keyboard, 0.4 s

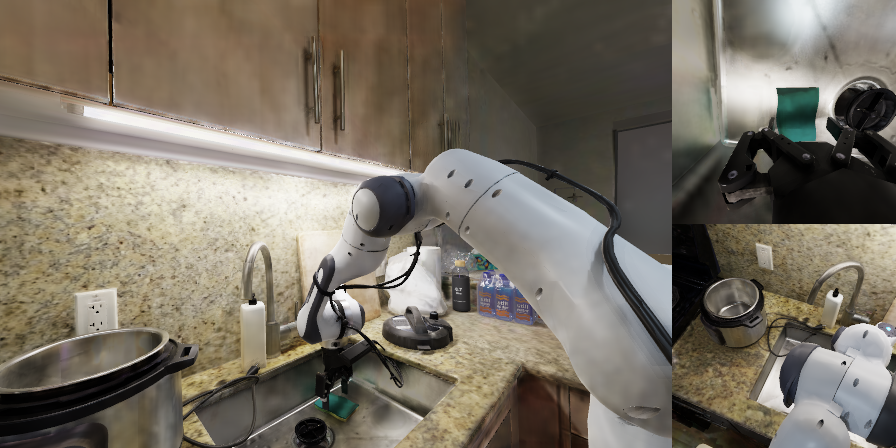R -14 518 815, 2 100 -2, -61 0 -79, 85. Camera 541, 0 -1 100, 100 3 0

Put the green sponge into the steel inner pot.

> f4
